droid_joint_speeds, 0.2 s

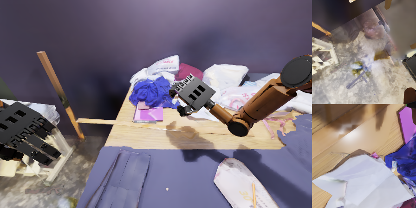R joints -3 66 109 75 -49 -94 -27, 696 -124 167, 50 17 -85, -84 -14 -52, 61, tips -95 -73 150, -111 -134 154, -88 -154 152, -37 -90 43, -19 -109 35. L joints -71 -31 -138 95 -151 -109 -99, 398 471 139, 2 11 -99, 22 -97 -11, 101, tips -97 62 158, -140 167 148, -116 190 146, -37 90 42, -18 109 35. Torso joints 611. Base. Camera 92 0 601, 80 -1 -60, -1 -100 0

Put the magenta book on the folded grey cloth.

[-0.11, 0.32, 0.43, -0.22, 0.99, 0.23, -0.01, 0.60, 0.000, 0.000, 0.000, 0.000, 0.000, 0.000, 0.000, 0.000, 0.000, 0.000, 0.000, 0.000, 0.000, 0.000, 0.000, 0.00, 0.00, 0.00, 0.00, 0.00, 0.00, 0.00, 0.34, 0.000, 0.000, 0.000, 0.000, 0.000, 0.000, 0.000, 0.000, 0.000, 0.000, 0.000, 0.000, 0.000, 0.000, 0.000, 0.000, 0.000, 0.000, 0.00]
